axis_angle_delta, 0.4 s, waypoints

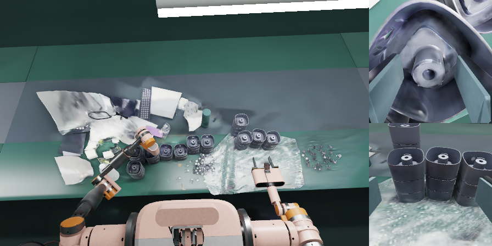R 376 -414 186, 94 1 -34, 2 -100 2, 78. L 466 215 126, 0 0 -100, -61 -79 0, 42. Camera 1 -5 1401, 45 1 -89, -3 -100 -2

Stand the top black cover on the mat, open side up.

right position: 0.1 -0.1 0.2; rotation: -0.39 -0.86 0.33 0.1
left position: 0.1 -0.2 0.3; rotation: -0.02 -0.12 -0.99 0.2; gripper: 1.0
